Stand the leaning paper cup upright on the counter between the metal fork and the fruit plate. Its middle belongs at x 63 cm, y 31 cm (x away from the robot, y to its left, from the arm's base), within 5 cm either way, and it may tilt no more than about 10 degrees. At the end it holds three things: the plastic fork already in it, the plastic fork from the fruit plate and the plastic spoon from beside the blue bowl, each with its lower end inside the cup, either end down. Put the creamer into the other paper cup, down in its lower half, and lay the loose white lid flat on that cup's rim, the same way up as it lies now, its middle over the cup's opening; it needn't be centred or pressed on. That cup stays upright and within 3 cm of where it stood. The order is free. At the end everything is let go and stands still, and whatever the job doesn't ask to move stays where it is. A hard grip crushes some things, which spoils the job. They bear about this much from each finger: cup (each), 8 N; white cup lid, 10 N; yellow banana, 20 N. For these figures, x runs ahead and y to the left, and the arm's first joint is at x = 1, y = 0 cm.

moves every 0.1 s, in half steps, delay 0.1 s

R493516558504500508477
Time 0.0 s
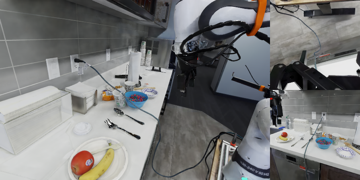C524 R569558380530595505440523424089e657483330

R485530615507500514477
R482546667511500521481
R485556693511500523491
R484560699511498523500
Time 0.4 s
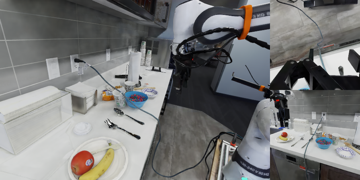C524 R566561394523597509437521425065e655482332

R485558697513498523500
R483556695513496521500
R481554695513496521500
R479554697513496521500
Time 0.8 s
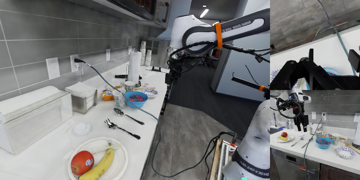C524 R563568420511598514434518427066e649480338

R476552699513498521500
R476552703515498521500
R474552705515498521500
R472554705513496521500
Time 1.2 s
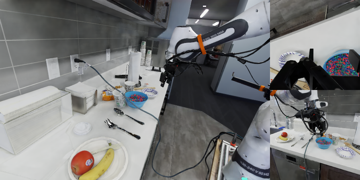C524 R560577451497598522432514428066e639479352

R470554705511496523500
R468554706511498525500
R468554710513498525500
R468556710513498523500
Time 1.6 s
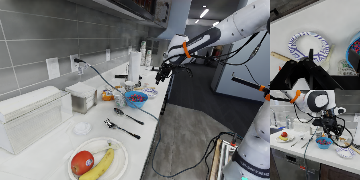C524 R557584479485595528431510428066e627483368

R468558712513498523500
R468558712513498523500
R466558714515496525500
R463558716515496525500
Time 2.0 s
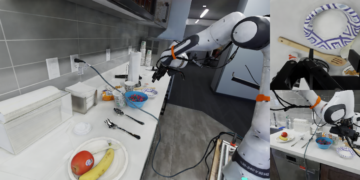C524 R554592507474591533430506429066e618493386

R461560718514498527500
R461560720514498527500
R461560722514498529500
R468544664511498523500
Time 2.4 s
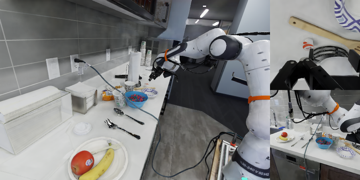C524 R551599535464585539429503429066e614509405

R476530607507496514500
R479514555503496510500
R481498525500494506500
R485494509498494506500
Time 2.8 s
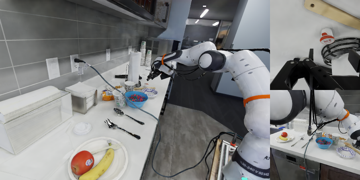C524 R549604551459580544429502430066e613525416

R492498504498496504500
R498504502
R502508500
R502510500
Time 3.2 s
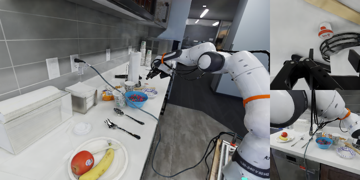C524 R547603552457580543430500429066e613526417

R502506498
hold
hold
hold
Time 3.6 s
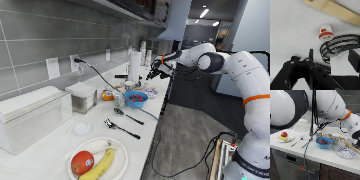C524 R547604552457580542430500428066e613527417

hold
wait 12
R489528515
R474554531
R470574536
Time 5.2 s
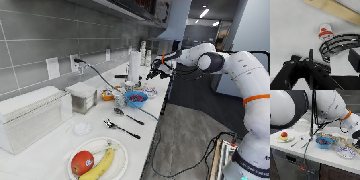C524 R547604552457580542430500428066e613528418

R468586540
R472588536
R478582531
R484556527
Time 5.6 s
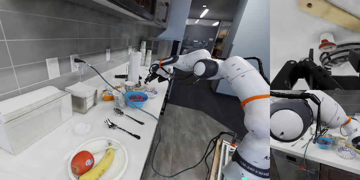C524 R544615554456580541431499428066e611537420

R487532523
R489514519
R491506516
R491506512
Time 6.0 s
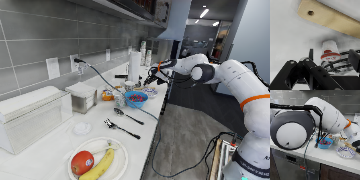C524 R543619556456580541430499428066e610543422

R493510510
R493510510
R495504510
R498496508
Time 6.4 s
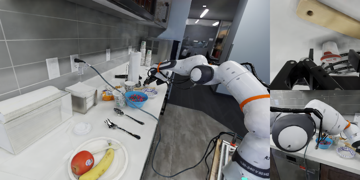C524 R543621557457580542430500428066e610545422

R500492506
R502492502
R502496500
hold
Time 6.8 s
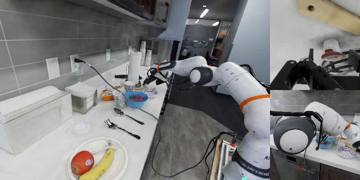C524 R542620558457580542430500429066e610547422

R502502498
hold
hold
hold
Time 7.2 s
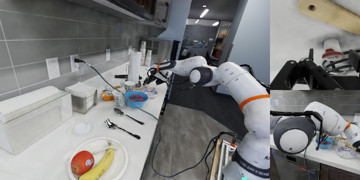C524 R542620558457580542430500429066e610547422

R502502498498500500460
R502502498498500500460
R502500498500500500460
R500500500500500500460
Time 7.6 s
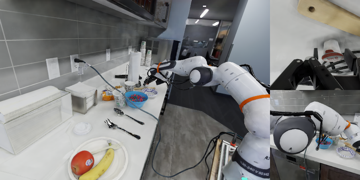C524 R542621558457580542430500429046e610547422

R500498500500500500460
R500500500500500500464
R500500500500500500464
R509460490500500500464
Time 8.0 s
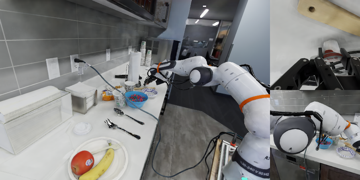C524 R542620558457580542430500429036e610546422

R517420481
R507390444496500496490
R499376408490500491490
R478390360483500485490
R462412326477502481490
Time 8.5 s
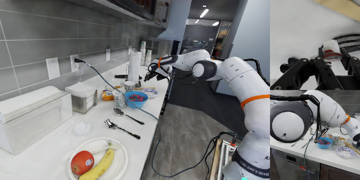C524 R542609556457580543430501429036e610538420

R453428305473502476490
R454438297473504476490
R455442301475504477490
R457442307475504477490
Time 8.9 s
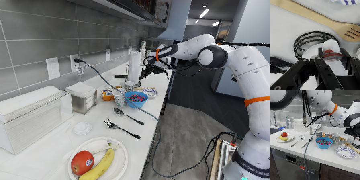C524 R530595531467588533430500429036e605516406

R438450320473504474490
R419454335472502472490
R392466358470502470490
R374474385472502470490
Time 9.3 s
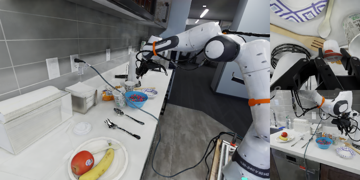C524 R519588505479596520428499430036e601508396

R398484432481502479490
R431498478493500488490
R463510508
R485510517
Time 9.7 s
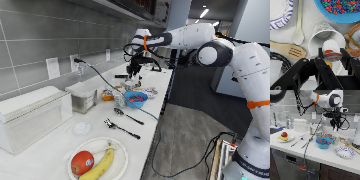C524 R506584491490599510427500431036e593513394

R489504513
R488500507
R488498503
R490500501
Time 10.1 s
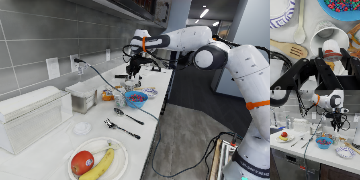C524 R506585493492599511427501432036e592516396

R492502500
R494502498
R496502498
hold
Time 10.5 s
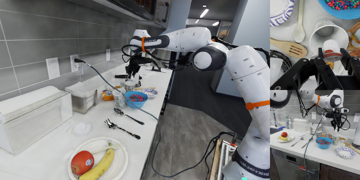C524 R504585493491599511427501432036e591518397

hold
hold
hold
hold
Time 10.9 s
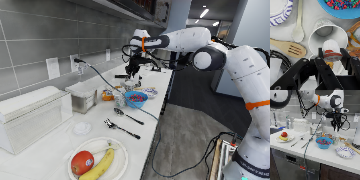C524 R504585493491599510427500431036e591518397

hold
hold
hold
R496530502
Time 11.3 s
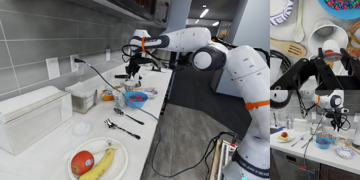C524 R504585493491599510428500431036e591518397

R492562506
R492584508
R489596511
R489594513
R489590511
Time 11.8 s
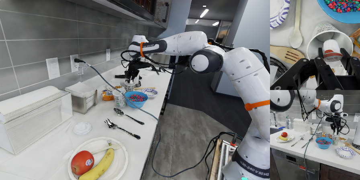C524 R504596493492599509428500431036e590521398

R491560510
R494534508
R496512506
R496500506
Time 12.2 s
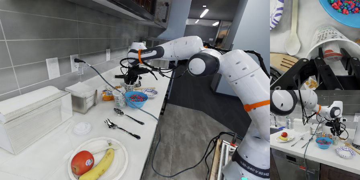C524 R503605494493599509428501431036e588525400

R496498506
hold
hold
R502500496
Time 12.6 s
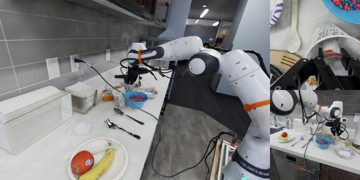C524 R502605495491599510428501431036e588525400

R504498494
R504496494
R502496496
R502496498
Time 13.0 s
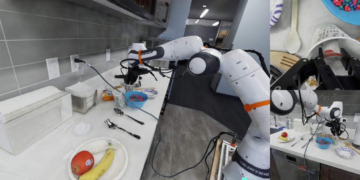C524 R503605495491599510428501431036e589524399

hold
hold
hold
R498502500498500500514
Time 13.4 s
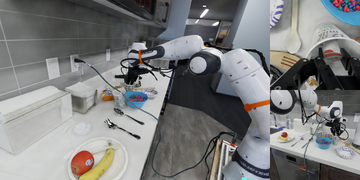C524 R503605495491599510428501431036e589523399

R498500500498500500506
R498500500498500500506
hold
hold
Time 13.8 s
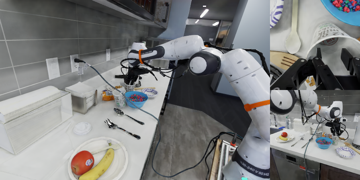C524 R503605495491599510428501431042e589523399

hold
hold
R502458496
R507418490
R514378465500498502500
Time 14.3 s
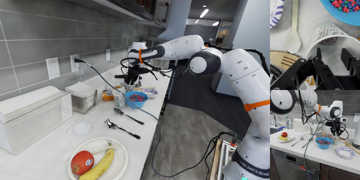C524 R503603495491599510428500431042e589522399

R524354437500496502500
R513382385500488500500
R505422338500480498500
R495462305500474496500
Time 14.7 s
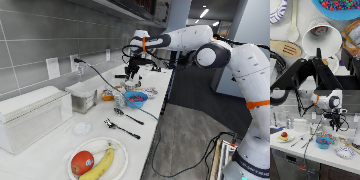C524 R502584488488599509430498428042e593513394

R494484295502472496500
R493492301506470496500
R497490310508470498500
R486492319510470501500
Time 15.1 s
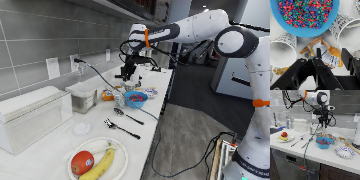C524 R496579458487599505441496419042e598500381

R474494326510472501500
R453510339510474501500
R434526352510476503500
R415548369510480503500
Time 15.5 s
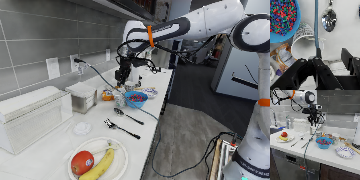C524 R488578430487599503456497410042e601493371

R403562382510482503500
R390572391508484502500
R378578397508484504500
R368578398508484504500
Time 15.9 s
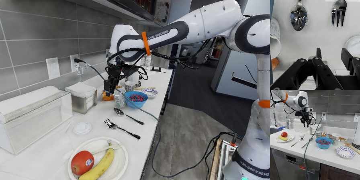C524 R476585408486599502468497405042e596495367

R362578400508484504500
R358576398508484504500
R354576397508484506500
R388556435508490504500
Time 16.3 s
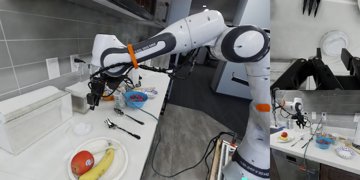C524 R460596389485599500479497402042e585504366

R424536472508498504500
R456518505508504502500
R475504519508506502500
R485500517506506500500
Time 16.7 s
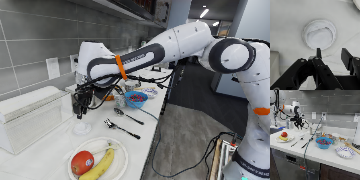C524 R449602381483599500484497401042e577513365

R491502516506506500500
R495506512506504498500
R498508506
R500506502
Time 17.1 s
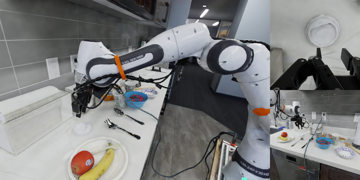C524 R448601384483599502482499402042e576514365

hold
hold
hold
hold
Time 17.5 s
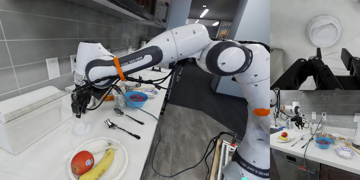C524 R448602384484599503482500402042e575514365

hold
hold
hold
R504532502498500500540
R506564506498500500540
